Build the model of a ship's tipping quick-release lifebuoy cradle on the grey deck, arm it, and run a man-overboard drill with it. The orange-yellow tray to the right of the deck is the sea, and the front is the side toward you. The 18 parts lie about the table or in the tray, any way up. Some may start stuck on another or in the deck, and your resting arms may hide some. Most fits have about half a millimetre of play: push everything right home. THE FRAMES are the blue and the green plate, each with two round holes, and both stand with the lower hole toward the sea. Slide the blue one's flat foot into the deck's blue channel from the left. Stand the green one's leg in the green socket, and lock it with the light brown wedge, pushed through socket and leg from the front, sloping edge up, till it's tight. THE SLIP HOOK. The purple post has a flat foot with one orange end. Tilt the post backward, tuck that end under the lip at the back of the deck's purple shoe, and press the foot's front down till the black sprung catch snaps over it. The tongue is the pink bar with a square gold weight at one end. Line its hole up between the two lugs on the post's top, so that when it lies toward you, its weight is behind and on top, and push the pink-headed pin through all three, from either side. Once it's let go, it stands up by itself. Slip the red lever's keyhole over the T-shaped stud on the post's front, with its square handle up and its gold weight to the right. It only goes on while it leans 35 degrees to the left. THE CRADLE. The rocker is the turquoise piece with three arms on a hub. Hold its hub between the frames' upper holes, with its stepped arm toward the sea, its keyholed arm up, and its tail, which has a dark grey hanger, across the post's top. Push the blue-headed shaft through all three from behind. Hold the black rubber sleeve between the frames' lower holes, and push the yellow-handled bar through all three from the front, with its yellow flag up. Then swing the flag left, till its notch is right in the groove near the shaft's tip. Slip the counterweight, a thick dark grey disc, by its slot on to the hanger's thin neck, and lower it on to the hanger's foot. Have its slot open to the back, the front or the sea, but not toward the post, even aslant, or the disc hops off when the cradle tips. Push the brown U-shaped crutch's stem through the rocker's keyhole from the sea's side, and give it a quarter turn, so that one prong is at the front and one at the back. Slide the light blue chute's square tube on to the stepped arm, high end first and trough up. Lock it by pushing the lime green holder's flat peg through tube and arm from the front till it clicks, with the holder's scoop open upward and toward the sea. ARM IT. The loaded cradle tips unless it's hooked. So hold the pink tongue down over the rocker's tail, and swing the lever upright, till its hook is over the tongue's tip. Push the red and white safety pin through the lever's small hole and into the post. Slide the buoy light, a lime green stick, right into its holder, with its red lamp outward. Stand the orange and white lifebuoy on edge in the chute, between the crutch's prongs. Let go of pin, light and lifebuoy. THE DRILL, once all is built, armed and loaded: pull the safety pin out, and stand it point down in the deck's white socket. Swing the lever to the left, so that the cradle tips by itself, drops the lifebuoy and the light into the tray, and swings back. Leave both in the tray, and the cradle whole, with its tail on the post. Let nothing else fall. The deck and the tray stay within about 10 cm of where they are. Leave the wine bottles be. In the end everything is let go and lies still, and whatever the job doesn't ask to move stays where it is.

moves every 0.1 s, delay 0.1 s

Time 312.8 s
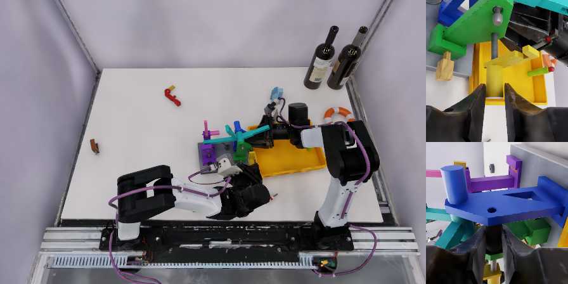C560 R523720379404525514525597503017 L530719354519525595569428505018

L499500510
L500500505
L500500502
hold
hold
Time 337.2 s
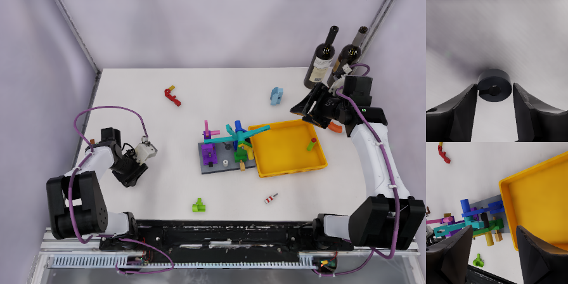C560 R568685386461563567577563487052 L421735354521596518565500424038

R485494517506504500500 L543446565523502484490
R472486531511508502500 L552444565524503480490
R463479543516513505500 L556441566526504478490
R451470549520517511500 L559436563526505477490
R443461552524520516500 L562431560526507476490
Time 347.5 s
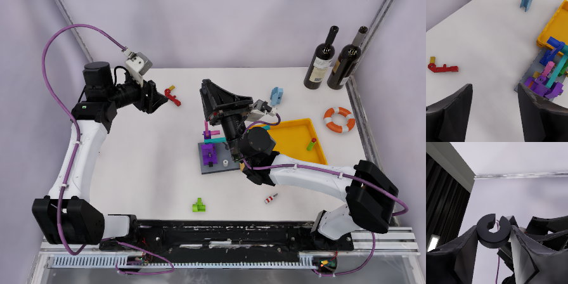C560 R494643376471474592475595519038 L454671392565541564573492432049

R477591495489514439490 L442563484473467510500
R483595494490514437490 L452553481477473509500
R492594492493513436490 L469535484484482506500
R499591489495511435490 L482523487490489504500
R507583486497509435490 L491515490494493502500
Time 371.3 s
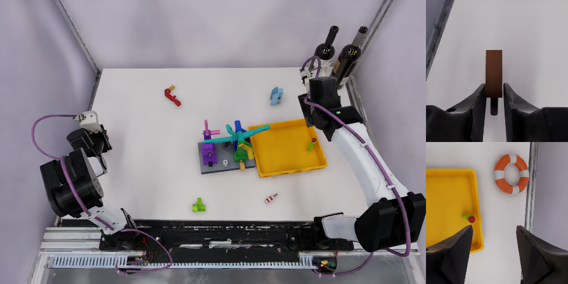C560 R588684388528564572590457504052 L396725393495540591600499506016

R488500505502498506500 L574446535515533502490
R479501509504497511500 L576443530516533502490
R458500516506493522500 L578442523517533502490
R440499522509490531500 L579441519518534503490
R420495524509487541500 L580440512519534503490
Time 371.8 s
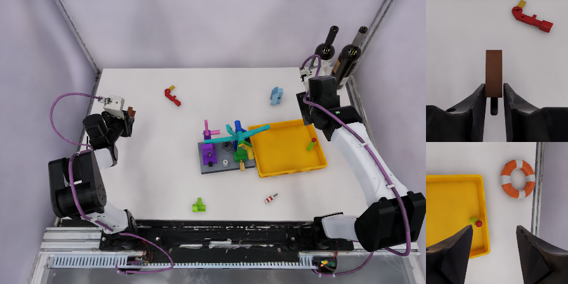C560 R582684391518563575594467505052 L424712404533527590594501465016

R407490524509484548500 L581438506520534502490
R400482518506482551500 L581437498521534502490
R397476512504480553500 L580436492521534501490
R398469501500478552500 L579436485522533501490
R399464492498476552500 L578436479522533501490
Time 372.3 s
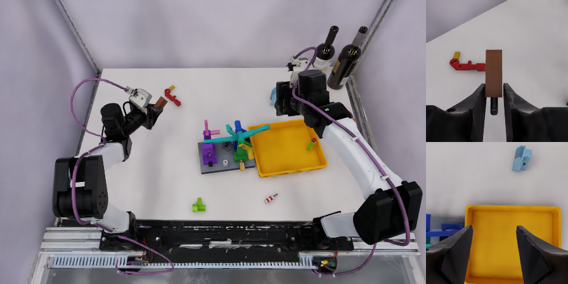C560 R554682398478557579598511519052 L452699405565514574574510433016

R402459481494473550500 L575438471522533500490
R405455473492470548500 L573439466522533500490
R412455466489469544500 L567442462521532499490
R418455461487468540500 L562444459520531499490
R432465463488472532500 L549451462518526499490
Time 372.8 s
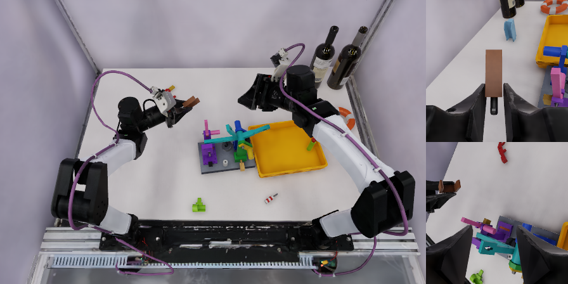C560 R521672393432537563570559540052 L481684395590501543541526413016

R445473468490476524500 L538458466515521499490
R465485479494485514500 L521468478511513499490
R479493489497492507500 L511475488508507499490
R489495494499495504500 L504479496505503499490
R493495495499496503500 L502480499504501499490
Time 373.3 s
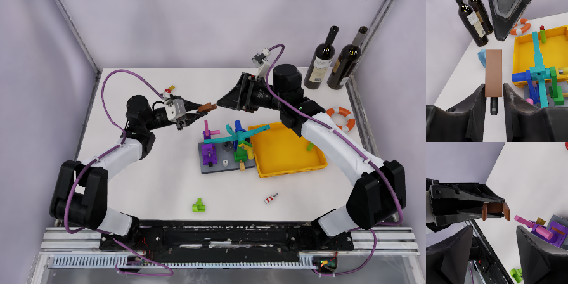C560 R505667386415526546548575545052 L493676385598497521521537409016

R494495495499497503500 L502480500504500499490
R494496495499496503500 L502481501504500498490
R495497494499496502500 L501484500503500499490
R495497494499496502500 L501492500
R495498494499497502500 L501498500
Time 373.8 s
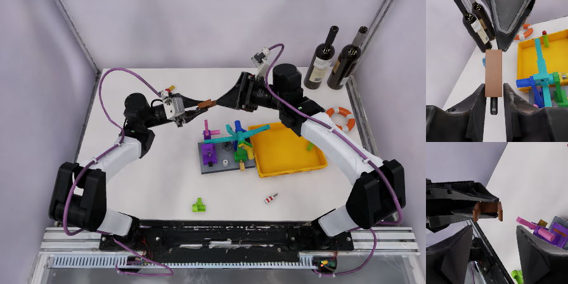C560 R504666386415525546547576545052 L494670385598495521521541411016

R496498495499497501500 L501502500
R497499497 L501504500
L500504501
L500503501
L499502501
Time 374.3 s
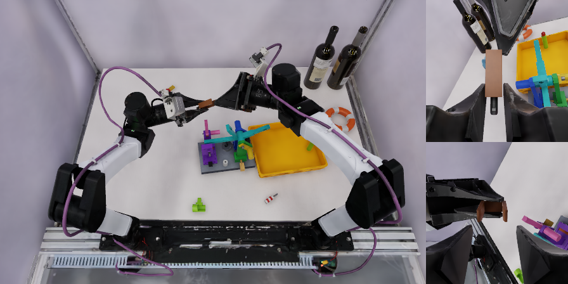C560 R503666385413524543544577546052 L494671385598495520520540411016

L499502501
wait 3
R498501501
R495502501
R489504502501500500500
R483506503
R480507506
R479506509502503501500
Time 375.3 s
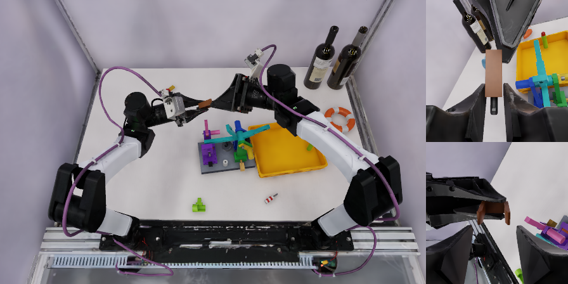C560 R498668384412525540544577547052 L494671385598495520520540411016

R485502509502503501500
R490499509503504502500
R495495508503504502500
R498494507503503502500
R499495505502503501500
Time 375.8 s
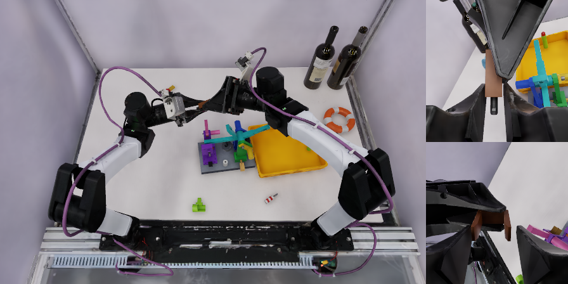C560 R494670386412525541544577546052 L494671385598495520520540411016

R499496505502502501500
R500496505502502501500
R499497504
R500497503
R500498502
